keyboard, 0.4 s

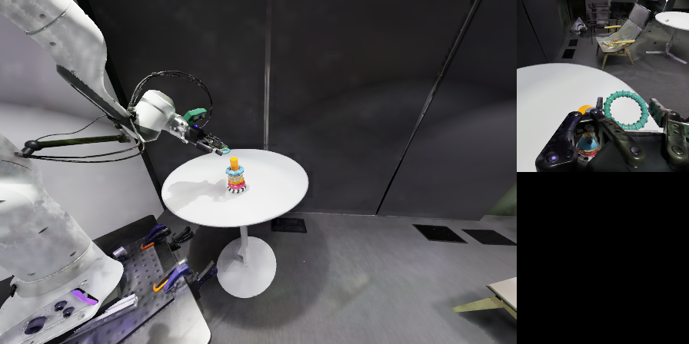R -156 239 630, 87 48 -10, -11 0 -99, 65. Camera 498, 0 49 87, 100 1 0

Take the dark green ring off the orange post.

> a19 f22 s33 x21
